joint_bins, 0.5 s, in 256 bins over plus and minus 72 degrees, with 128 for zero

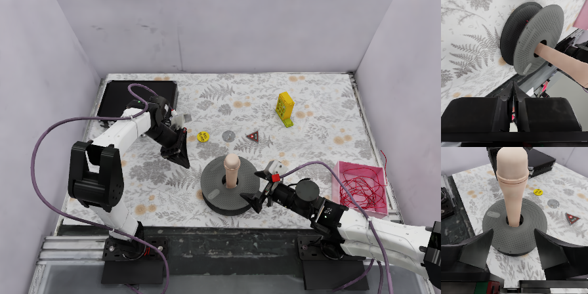R joints 56 44 7 28 1 1, 167 -56 140, 56 82 -16, 83 -56 0, 80. L joints -12 98 72 -61 37 -2, 247 144 126, -10 -59 -80, -17 -78 60, 0. Camera -181 22 943, 51 1 -86, 0 -100 -2

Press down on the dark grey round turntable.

128 128 128 127 128 128 224 128 128 128 128 128 128 0
